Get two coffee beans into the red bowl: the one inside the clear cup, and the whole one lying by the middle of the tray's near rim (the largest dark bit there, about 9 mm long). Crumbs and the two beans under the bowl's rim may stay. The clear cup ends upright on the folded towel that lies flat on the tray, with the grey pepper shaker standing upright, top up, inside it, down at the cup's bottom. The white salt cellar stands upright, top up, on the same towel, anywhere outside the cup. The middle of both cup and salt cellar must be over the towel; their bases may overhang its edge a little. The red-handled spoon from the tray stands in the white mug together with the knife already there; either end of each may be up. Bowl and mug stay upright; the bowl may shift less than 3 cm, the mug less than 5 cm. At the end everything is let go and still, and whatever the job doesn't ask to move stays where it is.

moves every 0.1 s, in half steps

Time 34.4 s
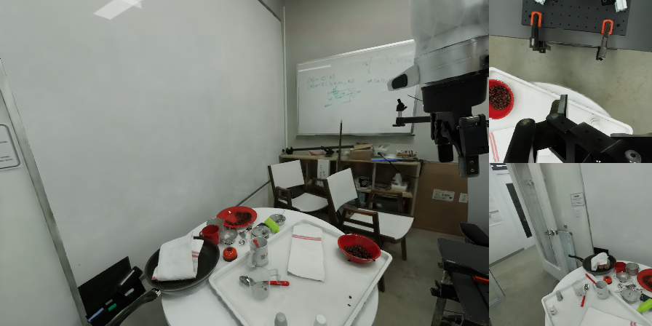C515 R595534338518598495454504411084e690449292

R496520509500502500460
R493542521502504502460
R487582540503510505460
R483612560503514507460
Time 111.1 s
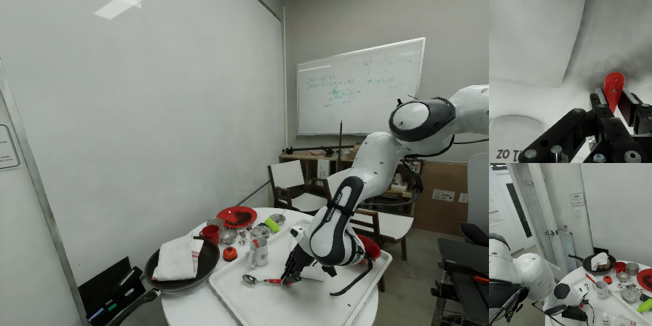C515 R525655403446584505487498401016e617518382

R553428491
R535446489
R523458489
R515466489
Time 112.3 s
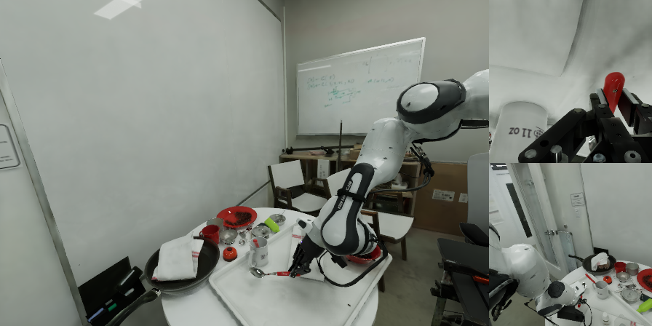C515 R531647401447584505488499401016e621508384

R495504503
R495504503
R495504503
R495504503
R495504503
R495504503
R495504503
R495504503
R498504502
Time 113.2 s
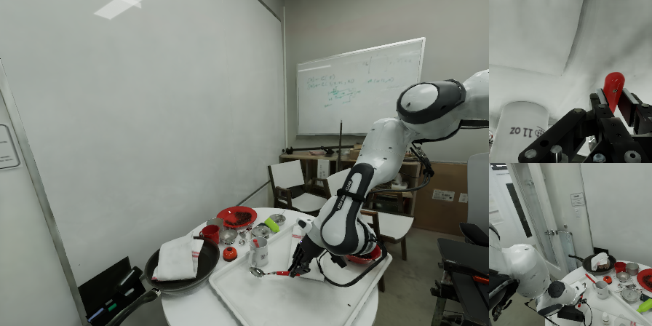C515 R530647401447584506488499401016e621508384

R498504502
hold
hold
hold
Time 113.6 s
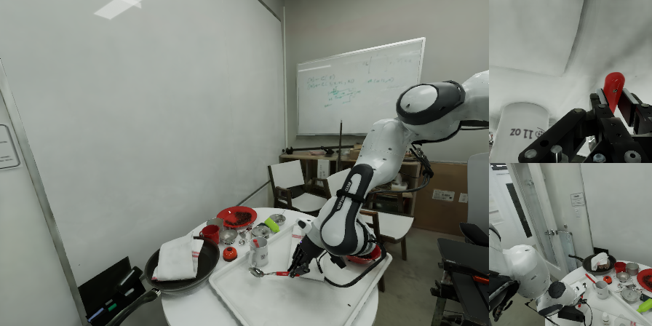C515 R530648402446584506487499401016e621509384

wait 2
R519482496500506492490
R536466496498512483490
R563432492492526470490
R587398487489538459490
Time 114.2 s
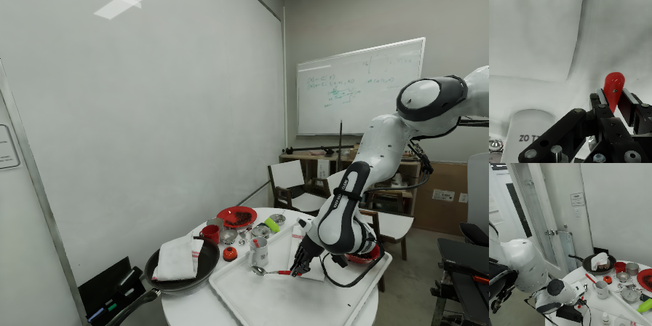C515 R533646402452588508478497402016e617503379

R581368485482554453490
R569348485478566454490
R540340486474578461490
R521346486472584467490
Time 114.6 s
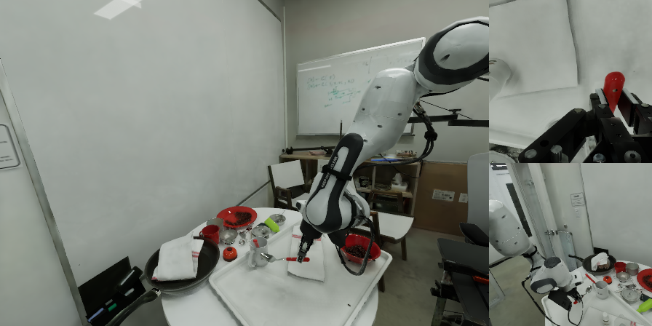C515 R539630402475596510448495414016e604480356

R511362486471588473490
R510380490469592475490
R504398501466592478490
R496408509463592482490
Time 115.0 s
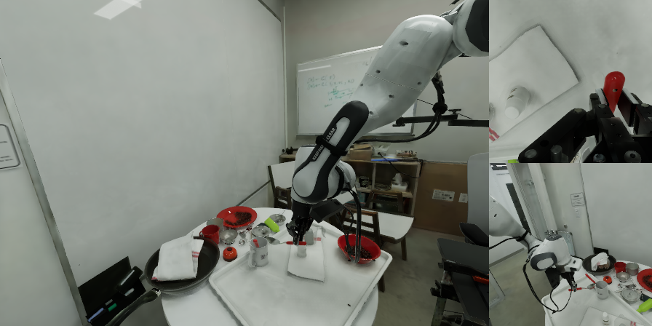C515 R537612401489599503416492446016e601469338

R489418520460588485490
R486426526457586488490
R481436531454582496490
R474444533452580502490
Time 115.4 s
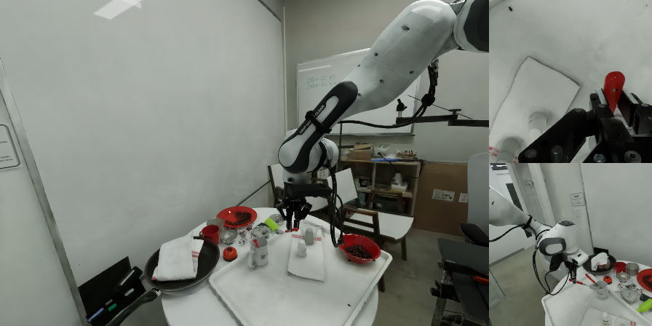C515 R533601404490599488402488487016e602469339

R473456539450578505490
R470466542449576509490
R463476545446574513490
R459480546445572516490
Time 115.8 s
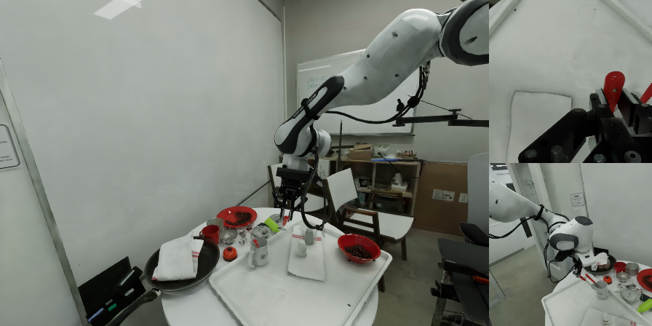C515 R528595410475593472406483529016e604471347

R457484548447570519490
R456484550446570521490
R454482549446570523490
R454480549445568525490
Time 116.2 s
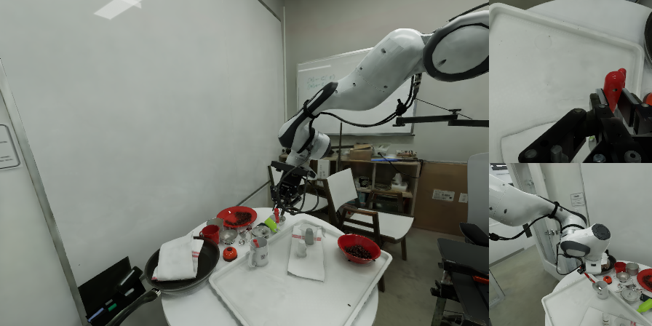C515 R522594417453580464425484564016e606476356

R454478551445568525490
R456476552445568527490
R456476552445568527490
R456474552445568527490
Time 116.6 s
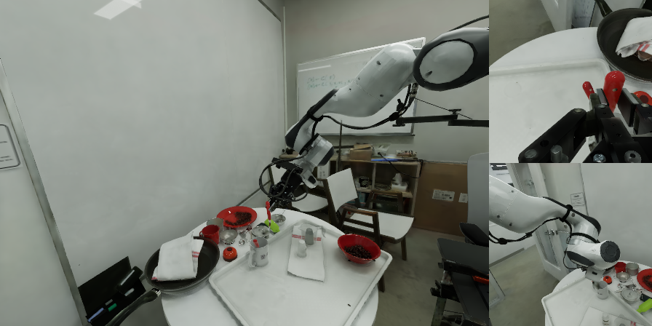C515 R515592424430563467454494588016e608480362

R454478557447566527490
R453482563449564526490
R459496563464546516490
R465508558475528509490
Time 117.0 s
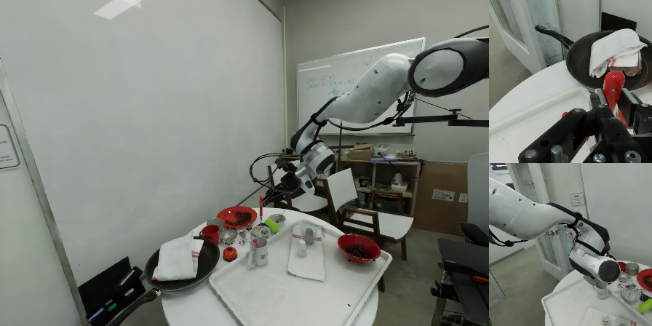C515 R509591431415548477480510597016e610484366

R476506544487514505490
R483502531491508502490
R491498523493506503490
R494496517494506501490
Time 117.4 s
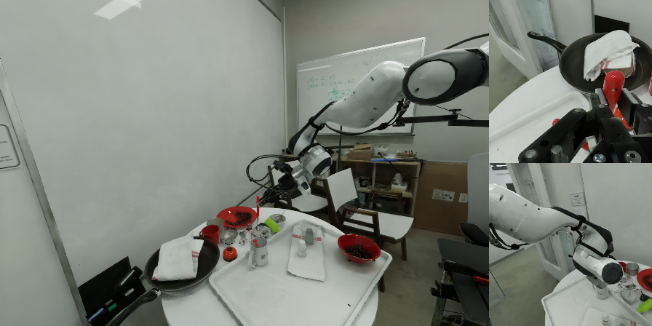C515 R506592434414547479483513598016e609488368

R499506514496504501490
R499520512496504501490
R502534509
R504544509
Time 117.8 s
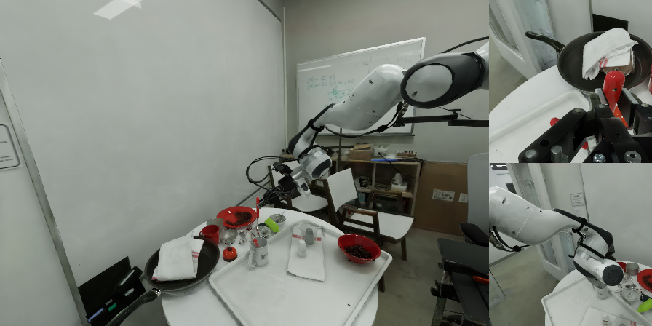C515 R506595435414547479484515598016e609490369

R506552508
R510558510
R512562511
R512564511
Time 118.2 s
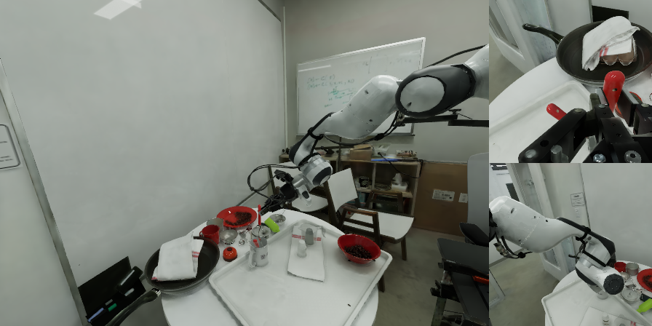C515 R508604435414547479485516598016e608495371

R512560511
R512560509
R508550508
R507542506
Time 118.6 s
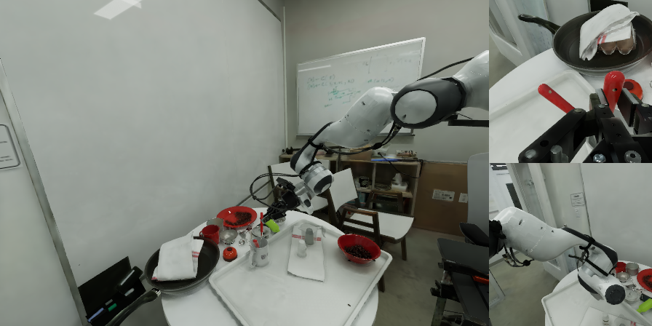C515 R510613436414547479486516598016e608501373

R507536506
R507532506
R505522505
R503512505
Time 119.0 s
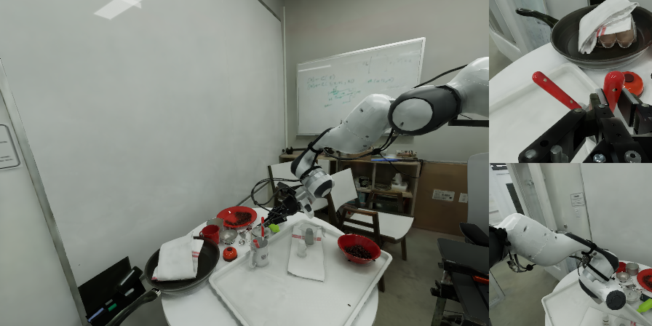C515 R510618436414547479486516598016e608505374

R503502505
R501498504
R501494504503498505526
R501494504501498504526
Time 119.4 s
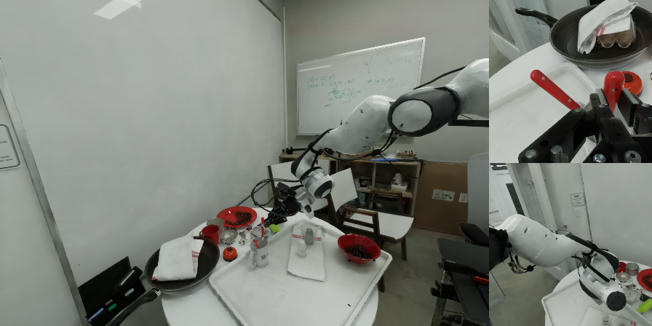C515 R510618436414547480485515598020e608505374

R502496502501500504526
R502498500500498502518
R501500496500498502510
R499500496
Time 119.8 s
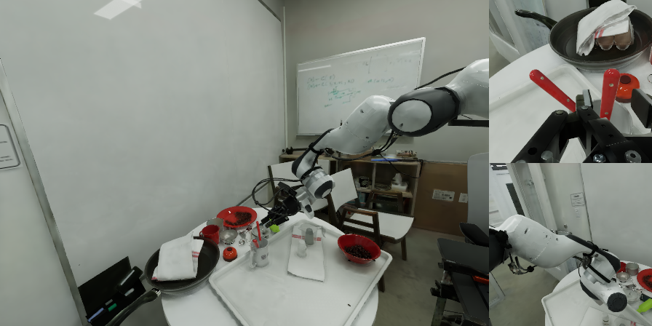C515 R511617437414546480485515598042e608506375

R499500496
hold
hold
R516492503
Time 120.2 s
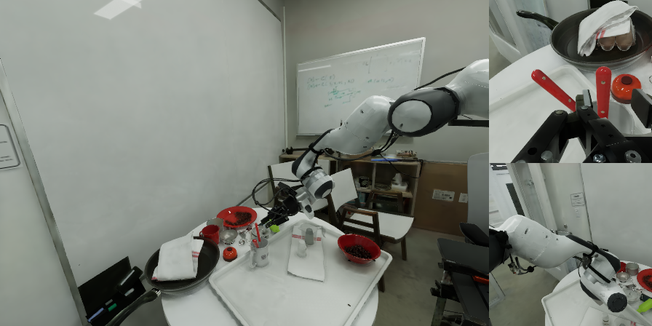C515 R510617436413546479485515598042e609506375

R531484507
R561466514
R584446517
R602420513498500498540
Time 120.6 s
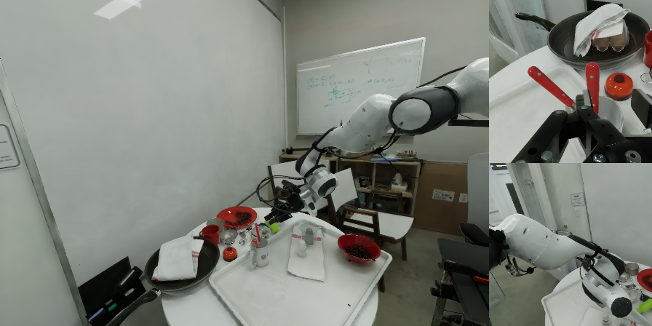C515 R516615441412544480485514598043e611503376

R607398506499498496540
R599394496499498494539
R589398487499498494531
R564428478497498493522
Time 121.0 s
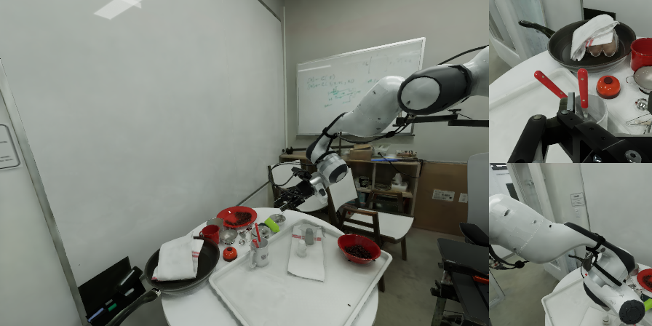C515 R528601445412544481485513598075e617493377

R543458471497498493513
R530482468495498493500
R521494470495498493500
R518496473497498493500
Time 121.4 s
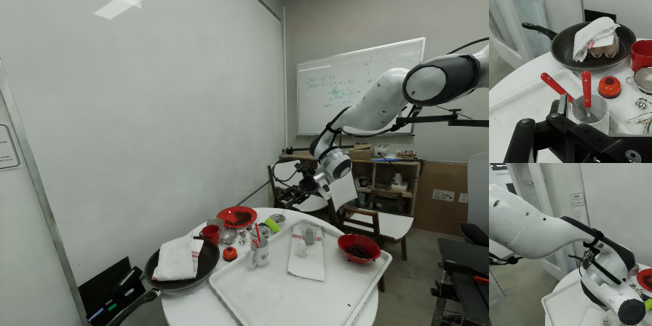C515 R531598444412544481485514598084e619488375

R515494477497498495500
R512490482
R509490488
R506494493
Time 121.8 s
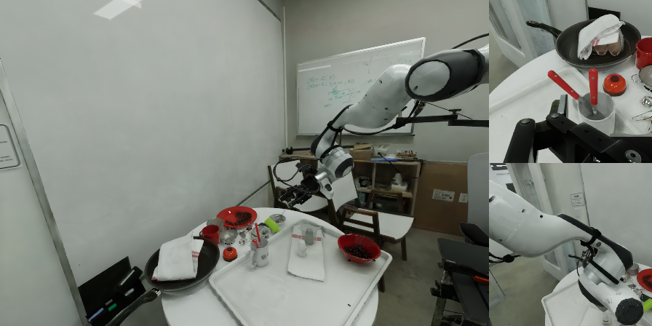C515 R532597442413545480485515598084e619486374

R503498497
hold
R499504504
R499504504
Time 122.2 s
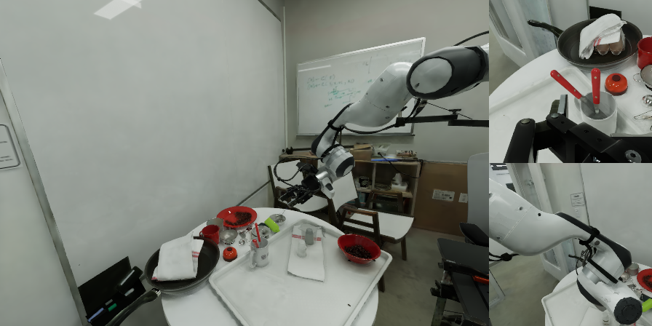C515 R533597441413546479484515598084e619485374

R497504505
R497504505
R497504505
R497504505
R497504505
R497504505
R497504505
R497504505
R497504505
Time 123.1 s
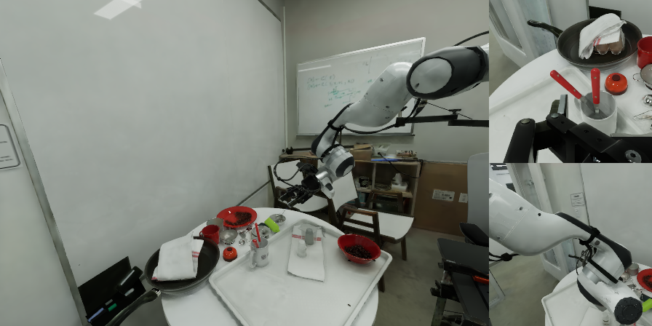C515 R533597441413546479485515598084e619485374

R497504503
R497504503
hold
hold
